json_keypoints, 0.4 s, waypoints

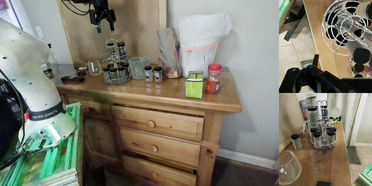R 236 -319 305, -2 -2 -100, 58 -82 1, 87. Camera -594 -218 340, 86 -25 -45, -33 -94 -10
{"arm": {"points": [238.3, -316.4, 424.6, 205.4, -275.4, 304.2, 267.1, -362.9, 305.1]}}

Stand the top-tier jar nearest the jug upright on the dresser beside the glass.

{"arm": {"points": [349.5, -346.6, 426.0, 342.1, -293.1, 306.3, 356.2, -399.2, 305.8]}}
